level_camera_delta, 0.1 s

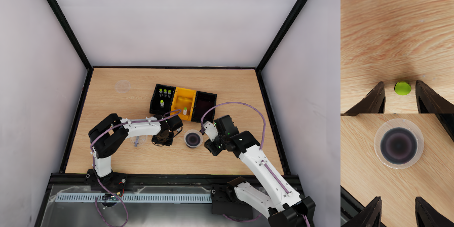R 180 810 301, -27 91 30, 73 -1 68, 36. L -31 952 362, 2 100 8, 98 -1 -19, 30. Camera 968, 0 87 49, 100 0 0

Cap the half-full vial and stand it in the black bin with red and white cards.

R500500500500500500501 L500500500500500500499
